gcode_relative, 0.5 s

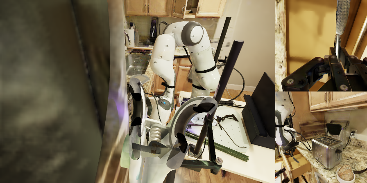R 232 384 -3, 15 16 -98, -94 -28 -19, 15. Camera 118 853 759, 30 -77 -57, -93 -36 0

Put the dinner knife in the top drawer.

G91 G1 X17.4 Y30.1 Z-61.7 A-1.9 B2.2 C-14.3 S0.0
